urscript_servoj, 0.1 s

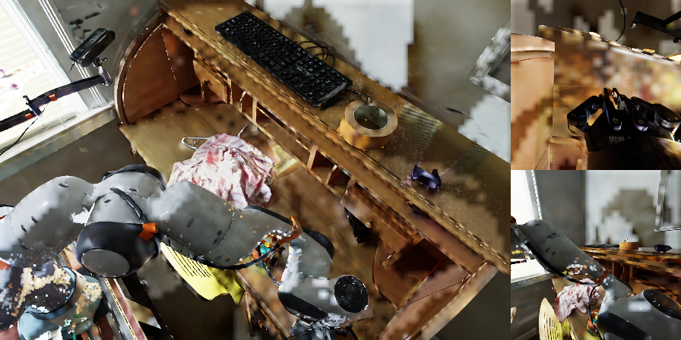R joints -22 52 -25 -86 28 133 -72, 520 -476 13, 0 0 -100, -25 97 0, 17. Camera 293 -465 978, 35 44 -83, 79 -62 0
servoj([-0.3892, 0.9046, -0.4304, -1.5030, 0.4820, 2.3208, -1.2622])
rq_move(205)

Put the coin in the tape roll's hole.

servoj([-0.3687, 0.8339, -0.4560, -1.5287, 0.4580, 2.2689, -1.2465])
rq_move(255)
